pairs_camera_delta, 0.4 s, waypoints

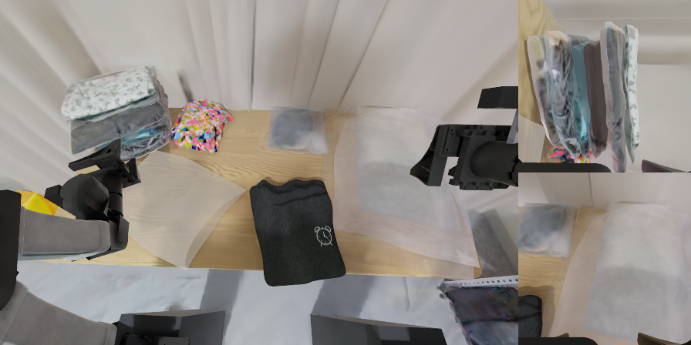R 346 1 407, 2 -25 97, 100 2 -1, 73. L -363 -55 563, -40 -72 57, -4 -61 -79, 73. Camera 571, 0 -54 -84

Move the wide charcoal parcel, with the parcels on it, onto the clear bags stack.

R: position x=+0 y=+0 z=+0 | L: position x=-31 y=-60 z=+45 rotation rx=-0.8 ry=-0.3 rz=+2.3 grip=-16
